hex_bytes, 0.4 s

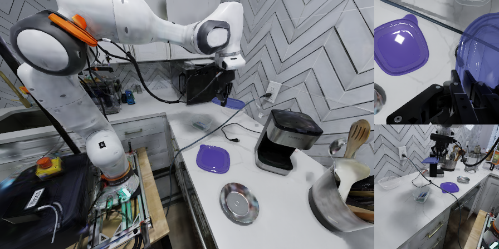R 173 250 532, 9 99 4, 62 -9 78, 12. Camera 515, -1 57 82, 100 2 0

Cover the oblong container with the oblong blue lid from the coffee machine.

A4990196A7E680184AFEE
